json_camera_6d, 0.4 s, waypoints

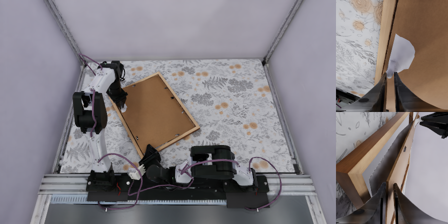R -95 173 954, -60 -50 62, -11 -72 -69, 11. L -248 -32 1039, -15 51 85, 74 -51 44, 9. Camera 959, -2 -49 -87
{"right": {"position": [-0.095, 0.173, 0.954], "rotation": [-0.790, 0.483, -0.377, -0.110, -0.718, -0.687], "gripper": 0.011}, "left": {"position": [-0.248, -0.032, 1.039], "rotation": [-0.654, -0.696, 0.297, 0.741, -0.511, 0.436], "gripper": 0.009}}

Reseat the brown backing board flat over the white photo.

{"right": {"position": [-0.095, 0.173, 0.955], "rotation": [-0.790, 0.483, -0.377, -0.110, -0.718, -0.687], "gripper": 0.008}, "left": {"position": [-0.247, -0.032, 1.039], "rotation": [-0.655, -0.694, 0.300, 0.741, -0.513, 0.433], "gripper": 0.024}}
